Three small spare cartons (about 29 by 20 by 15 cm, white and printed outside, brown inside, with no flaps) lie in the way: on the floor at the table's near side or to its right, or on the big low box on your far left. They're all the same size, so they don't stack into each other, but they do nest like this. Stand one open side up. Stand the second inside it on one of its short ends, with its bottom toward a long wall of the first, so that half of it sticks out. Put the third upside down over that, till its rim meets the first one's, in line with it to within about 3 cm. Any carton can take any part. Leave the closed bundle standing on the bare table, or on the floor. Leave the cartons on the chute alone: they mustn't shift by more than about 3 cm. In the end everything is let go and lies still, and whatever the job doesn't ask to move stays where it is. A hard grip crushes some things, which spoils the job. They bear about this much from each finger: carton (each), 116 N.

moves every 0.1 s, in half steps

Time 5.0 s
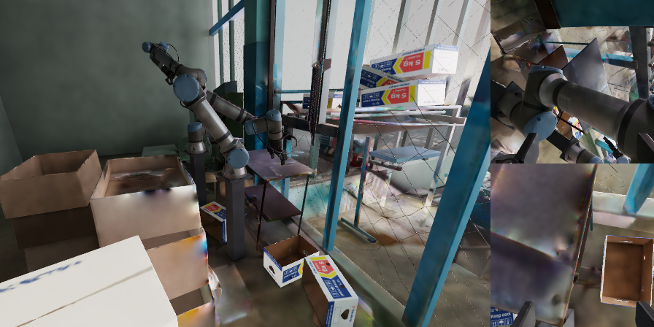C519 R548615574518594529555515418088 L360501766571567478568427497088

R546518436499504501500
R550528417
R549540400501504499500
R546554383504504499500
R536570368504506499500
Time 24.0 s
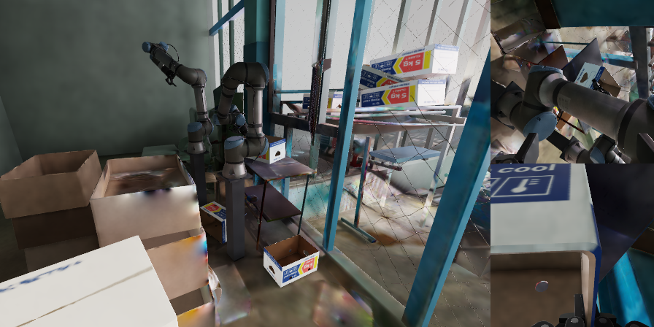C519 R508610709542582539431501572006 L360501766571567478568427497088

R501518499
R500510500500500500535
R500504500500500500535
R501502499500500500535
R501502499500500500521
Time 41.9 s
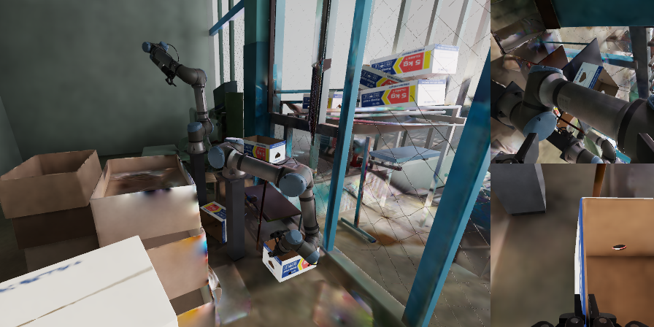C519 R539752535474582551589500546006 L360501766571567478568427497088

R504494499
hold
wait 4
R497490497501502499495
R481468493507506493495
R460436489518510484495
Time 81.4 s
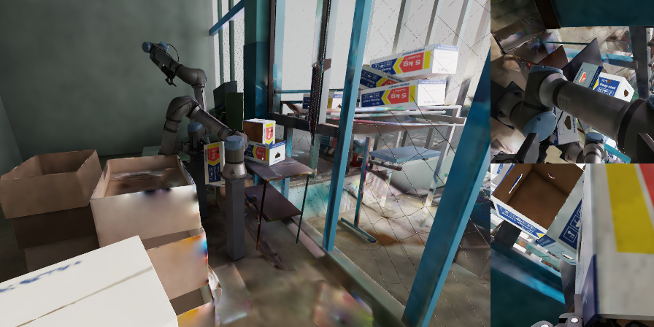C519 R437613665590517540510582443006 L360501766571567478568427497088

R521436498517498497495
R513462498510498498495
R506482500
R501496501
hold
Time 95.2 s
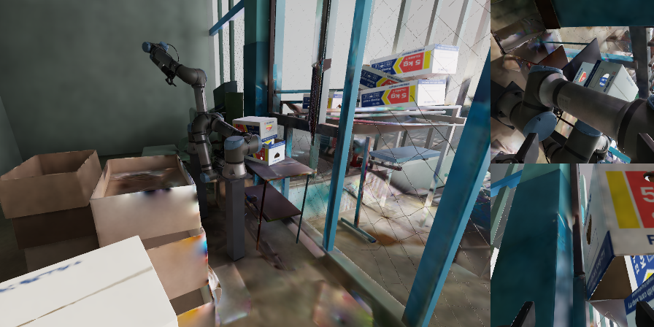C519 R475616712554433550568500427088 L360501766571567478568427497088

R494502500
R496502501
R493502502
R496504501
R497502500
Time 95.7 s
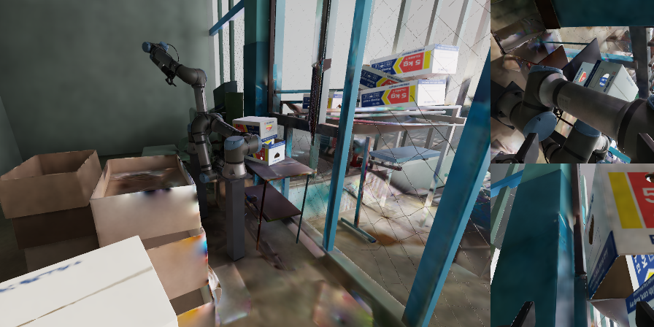C519 R474617712554433550568500427088 L360501766571567478568427497088

hold
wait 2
R493500499496492504500
R479504496485474516500
R462508488471454530500
R459512474464446540500
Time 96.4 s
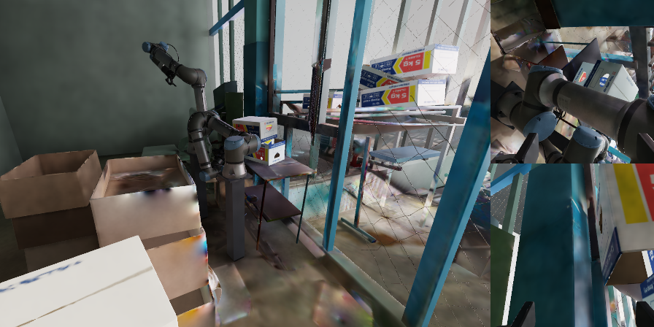C519 R470619711550446568581501441088 L360501766571567478568427497088

R467514462464452540500
R482510466474470527500
R491504483487486513500
hold
hold
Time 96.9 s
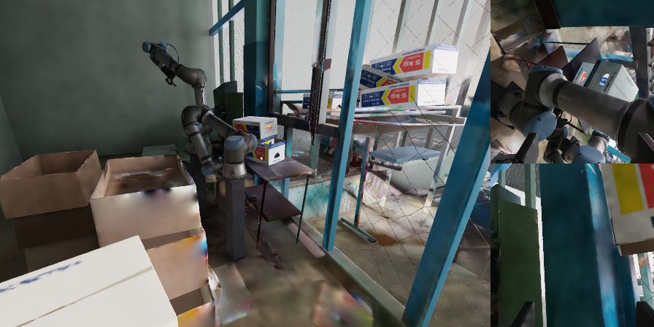C519 R466621706544464583589507456088 L360501766571567478568427497088

hold
hold
R500498503500502503500
R499498513497502511500
R498498525495504523500
R496494538494506535500
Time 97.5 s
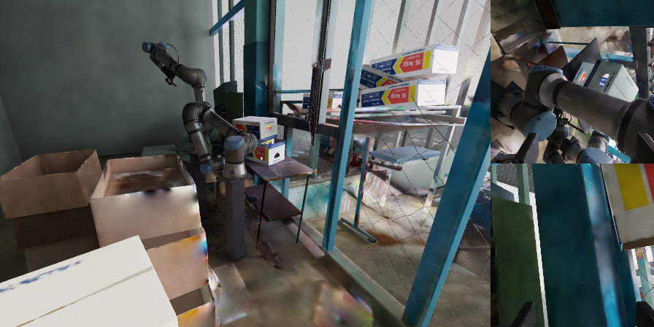C519 R466620708547468583588512455088 L360501766571567478568427497088

R492490545492508545500
R491480550491510555500
R488470550490510562500
R487458545491512569500
R485448538491514572500
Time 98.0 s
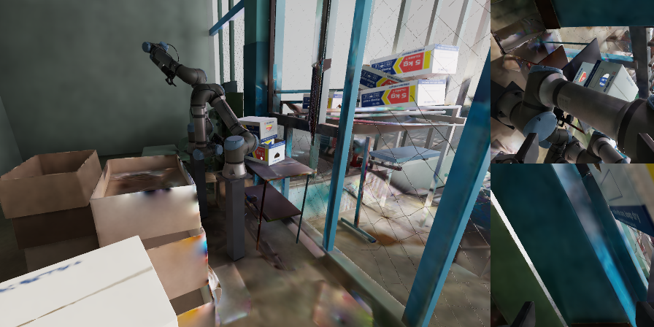C519 R464614720561502579569548445088 L360501766571567478568427497088

R486434526491514575500
R490422513493516576500
R491414497491516575500
R494410486493516571500
R497408472494516567500
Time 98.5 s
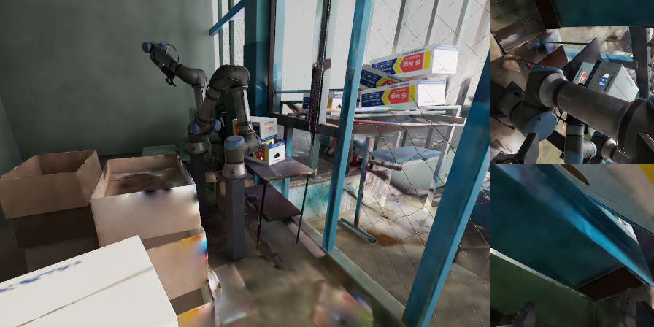C519 R462597721559540571529571436088 L360501766571567478568427497088

R501414465495514559500
R504418459494512552500
R506432459495510543500
R505448466496508533500
R502470477498506520500
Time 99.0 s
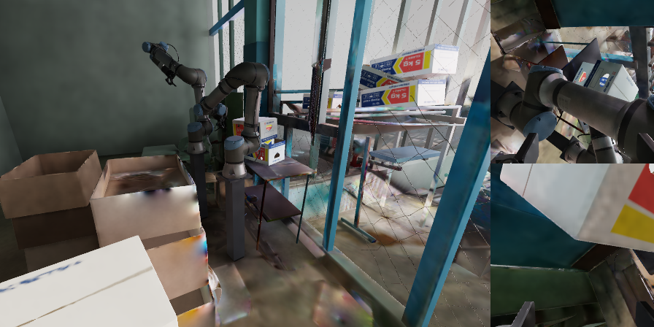C519 R462580713544563564494573432088 L360501766571567478568427497088

R501488490499502510500
hold
hold
hold
hold
R501504504497502500500
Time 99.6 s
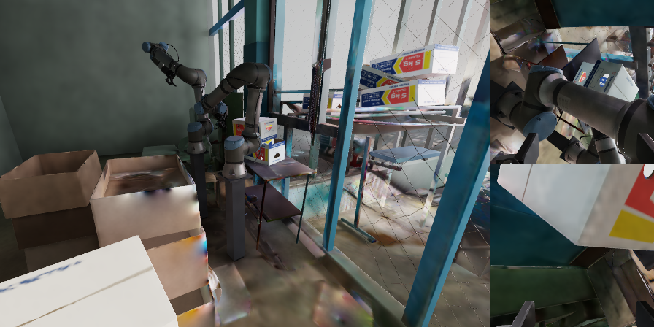C519 R463579712542565563490572432088 L360501766571567478568427497088

R503510514489508500500
R509520528477516503500
R518530542466524506500
R529540548459532508500
R542544549454540511500
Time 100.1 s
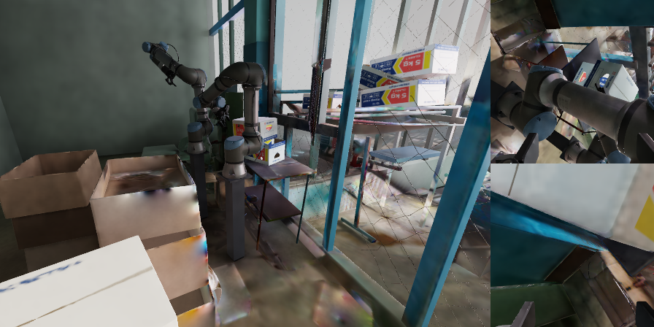C519 R466584719548579539475555420088 L360501766571567478568427497088

R552546544451546514500
R561546540451550516500
R564542531454552516500
R564536523456550516500
R557528513463544515500
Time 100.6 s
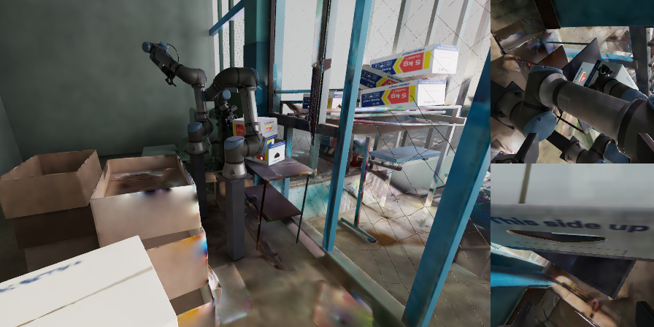C519 R480594726543590488439519423088 L360501766571567478568427497088

R545522508472534512500
R528514505483522506500
R513508504492510503500
R501504501
hold
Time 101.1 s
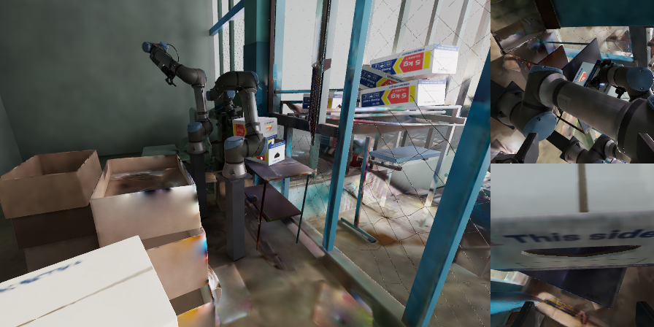C519 R485596727536589474429508430088 L360501766571567478568427497088

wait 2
R507500493
R514500486
R519500480
R521498481
R521498481
R521498481
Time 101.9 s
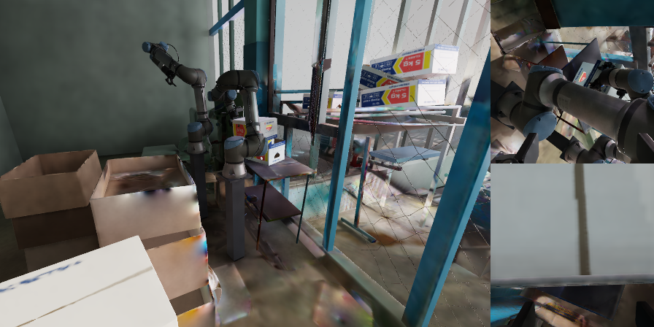C519 R489596723536589473429508430088 L360501766571567478568427497088

R522496480
R524494478
R527492478
R527492478
R527492478
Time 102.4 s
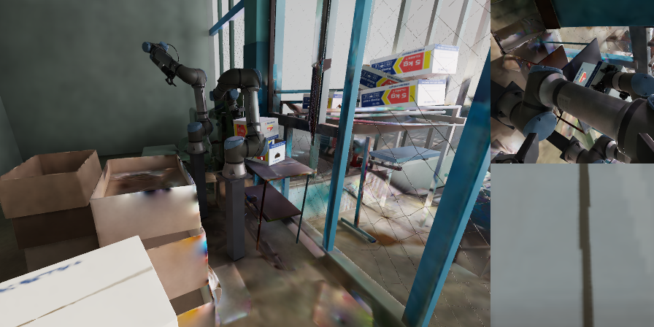C519 R494595718536589473429508430088 L360501766571567478568427497088

R527492478
R524494481
R524494481
R524496481
R527494478
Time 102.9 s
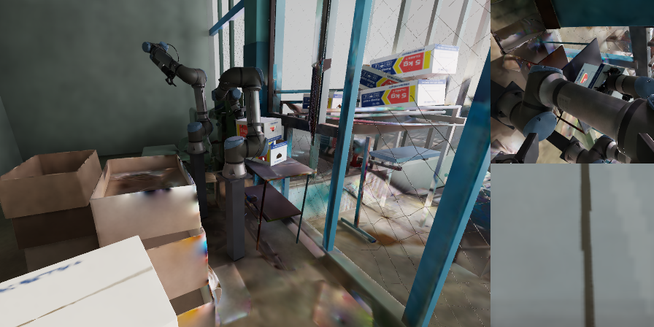C519 R499594714536589474429508430088 L360501766571567478568427497088

R527494478
R527494478
R528496480
R518496487
R501494501
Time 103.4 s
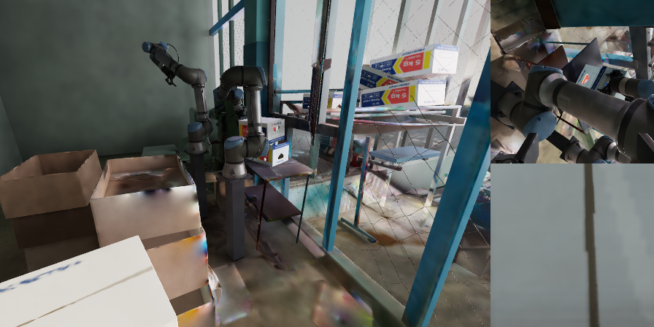C519 R504594710536589474429508430088 L360501766571567478568427497088

R485494516
R478492523
R478494523
R479494522
R485496516
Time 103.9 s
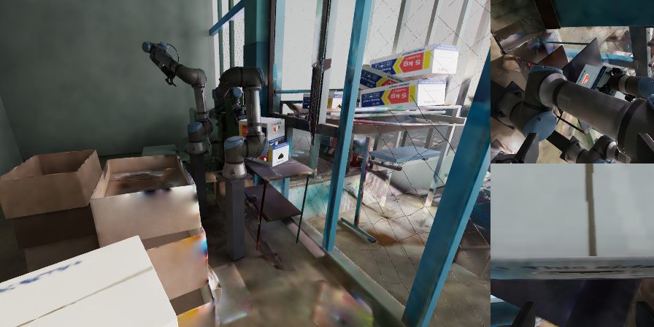C519 R500592715536589474429508430088 L360501766571567478568427497088

R486488512
R487480510
R486472512
R487472513
R487472513
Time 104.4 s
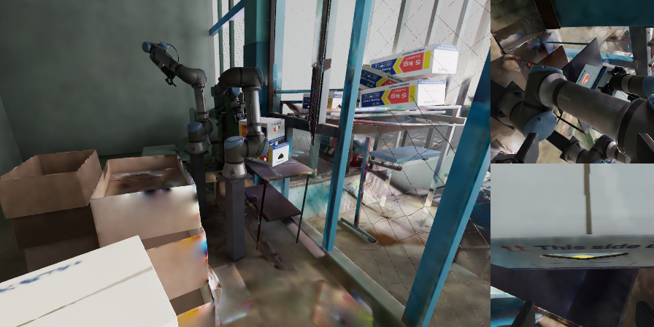C519 R497587717536589474429508430088 L360501766571567478568427497088

R487474513
R487474510
R489476509
R493486507
R497496503
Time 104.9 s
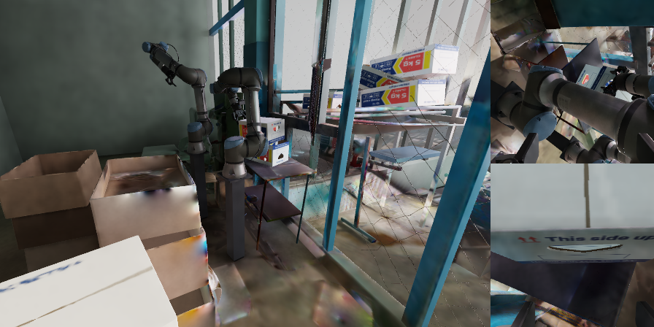C519 R495582719536589474429508430088 L360501766571567478568427497088

hold
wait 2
R506508494
R511518488497500497500
R515524484496500496500
R517524486496500493500
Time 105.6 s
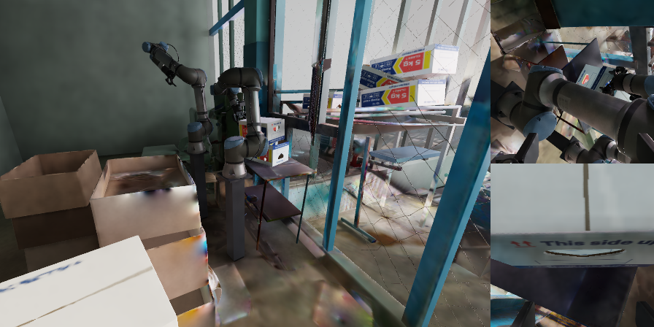C519 R496585718537589473429508430088 L360501766571567478568427497088

R517526486494500494500
R517526486494500494500
R517526486496500496500
R518526484496500496500
R513518490
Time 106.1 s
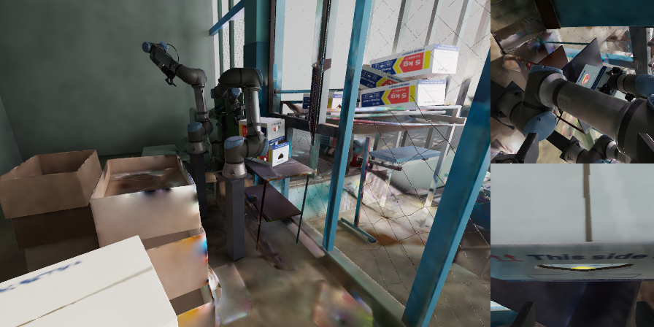C519 R500591714541586469429508430088 L360501766571567478568427497088

R511520491
R510524493
R513530490
R511528488
R511530488
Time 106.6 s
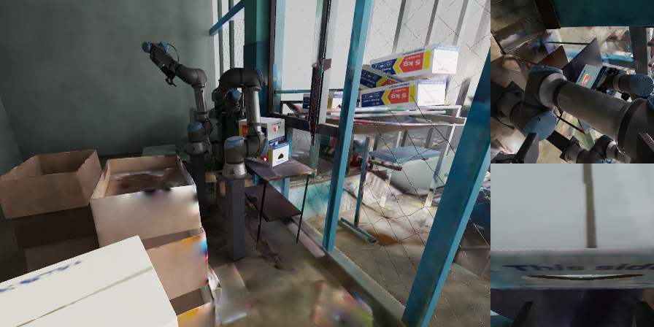C519 R502596712541586469429508430088 L360501766571567478568427497088

R513530490
R511524491
R513506487497500500500
R517490483496500501500
R518480481496500504500
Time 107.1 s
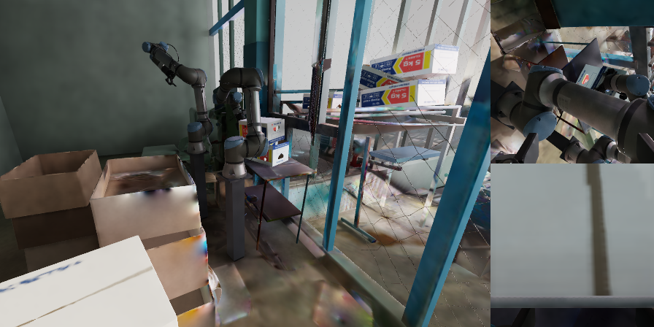C519 R505600709541585467429507430088 L360501766571567478568427497088

R519484480
R519488477497500503500
R522490474
R522490477497500503500
R519492480
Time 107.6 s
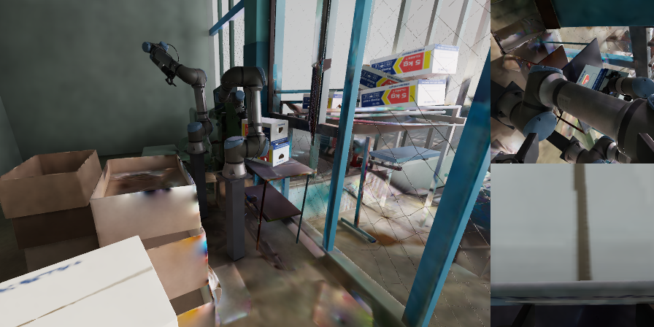C519 R509597704539586466429504430088 L360501766571567478568427497088

R503492497
R486492512
R478492523
R478494523
R479494522
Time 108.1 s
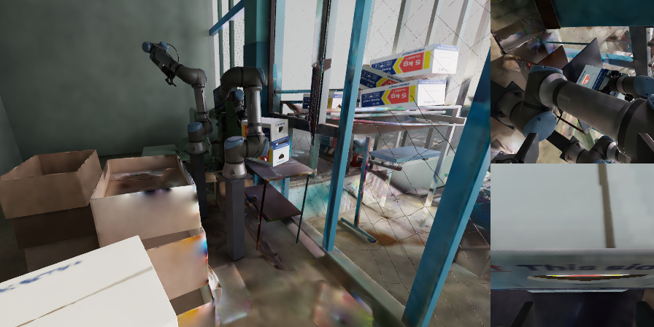C519 R507595707538586466429503430088 L360501766571567478568427497088

R485496516
R487488513
R489480512
R486472514
R487474513
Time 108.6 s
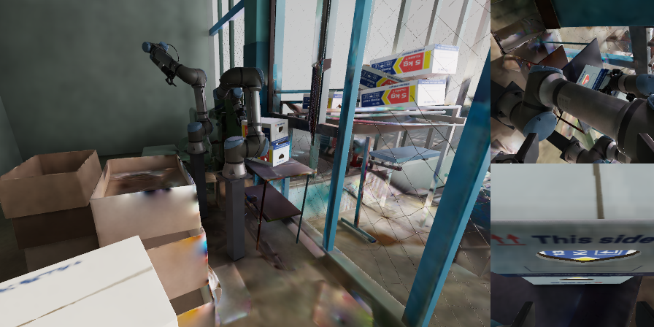C519 R504591710538586466429503430088 L360501766571567478568427497088

R487474513
R487474513
R486472514
R487476510
R492486506
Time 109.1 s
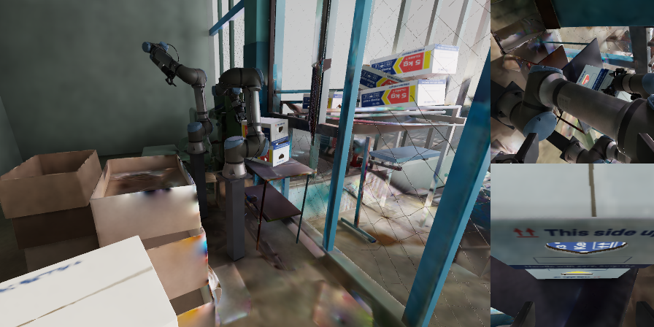C519 R501585713538586466429503430088 L360501766571567478568427497088

R499496501
hold
hold
hold
hold
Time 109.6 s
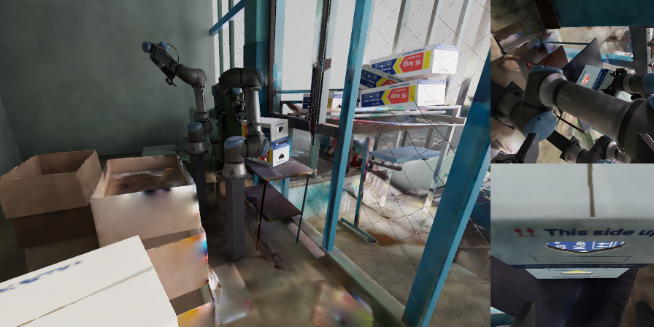C519 R501585713538586466429503430088 L360501766571567478568427497088

hold
hold
hold
hold
hold
